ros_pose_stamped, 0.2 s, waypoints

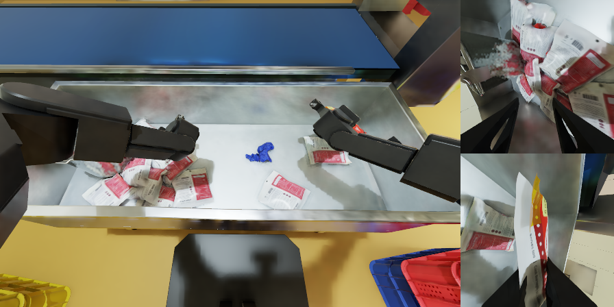R 607 -357 209, 47 -69 -56, 25 -50 83, 15. L 528 273 156, 6 67 -74, -8 -74 -67, 55. Base. Camera 217 25 682, 50 1 -87, 1 -100 -1
right_pose: {position: {x: 0.6071, y: -0.3571, z: 0.2095}, orientation: {x: 0.851, y: 0.230, z: 0.157, w: 0.445}}
right_gripper: {position: 0.0154}
left_pose: {position: {x: 0.5276, y: 0.2730, z: 0.1560}, orientation: {x: -0.932, y: 0.049, z: -0.013, w: 0.358}}
left_gripper: {position: 0.0549}
base: {forward: 0.0000, left: 0.0000, turn_left: 0.000}

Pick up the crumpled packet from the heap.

right_pose: {position: {x: 0.6116, y: -0.3822, z: 0.1862}, orientation: {x: 0.843, y: 0.206, z: 0.131, w: 0.479}}
right_gripper: {position: 0.0000}
left_pose: {position: {x: 0.5328, y: 0.2939, z: 0.1378}, orientation: {x: -0.930, y: 0.011, z: 0.003, w: 0.368}}
left_gripper: {position: 0.0552}
base: {forward: -0.0001, left: 0.0003, turn_left: 0.000}
